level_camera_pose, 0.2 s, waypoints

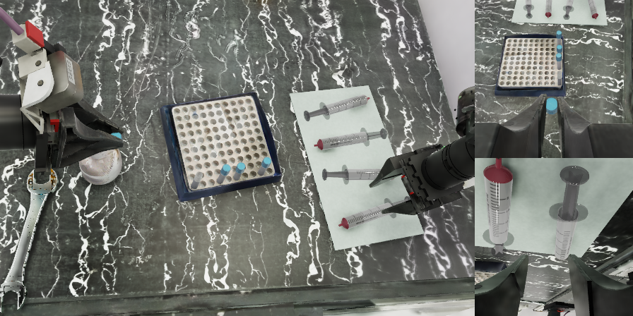R 350 643 236, -13 99 1, 34 6 -94, 45. L -82 473 234, 93 28 26, 26 1 -96, 14. Camera 703, 13 90 41, 99 -14 0
R588661309487599501534506406045 L479618309593528526526501404014

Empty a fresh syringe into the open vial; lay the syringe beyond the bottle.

R586661305484599494533500406044 L479618309593528525526500404000
